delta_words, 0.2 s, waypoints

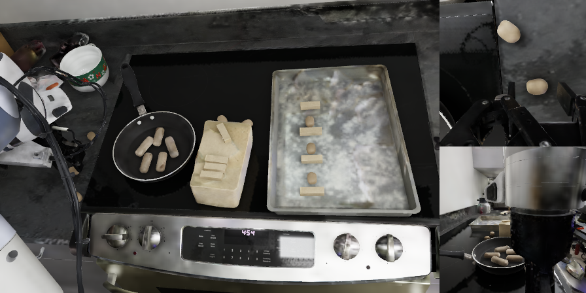R -518 835 600, 1 100 -2, -98 1 20, 54. Camera 872, -14 80 59, 99 17 0

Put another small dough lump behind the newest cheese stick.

R left 5 down 3 away 6 tipaway 1 open 1
